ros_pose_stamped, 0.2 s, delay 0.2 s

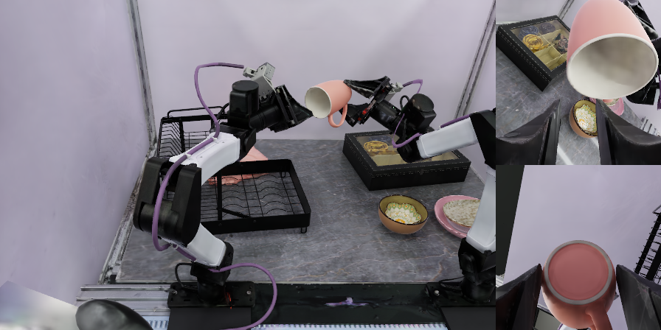R 358 -27 365, 51 76 40, 30 28 -91, 69. L 287 87 341, 68 -73 3, -62 -55 55, 30. Camera -625 226 790, 83 -1 -55, 0 -100 0
right_pose: {position: {x: 0.3585, y: -0.0273, z: 0.3654}, orientation: {x: -0.530, y: 0.134, z: -0.281, w: 0.789}}
right_gripper: {position: 0.0690}
left_pose: {position: {x: 0.2867, y: 0.0866, z: 0.3410}, orientation: {x: 0.691, y: -0.085, z: 0.547, w: 0.464}}
left_gripper: {position: 0.0301}

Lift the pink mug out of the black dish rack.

right_pose: {position: {x: 0.3590, y: -0.0283, z: 0.3664}, orientation: {x: -0.529, y: 0.134, z: -0.283, w: 0.789}}
right_gripper: {position: 0.0400}
left_pose: {position: {x: 0.3171, y: 0.0697, z: 0.3454}, orientation: {x: 0.681, y: -0.072, z: 0.557, w: 0.470}}
left_gripper: {position: 0.0300}
